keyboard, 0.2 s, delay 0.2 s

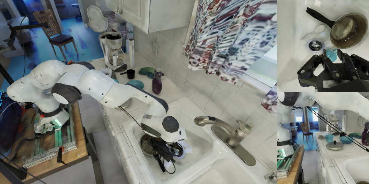R 180 796 387, 13 96 23, -75 -6 66, 38. Camera 739, 0 68 73, 100 0 0

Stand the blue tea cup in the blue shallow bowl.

> d8 f3 w10 i2 e8
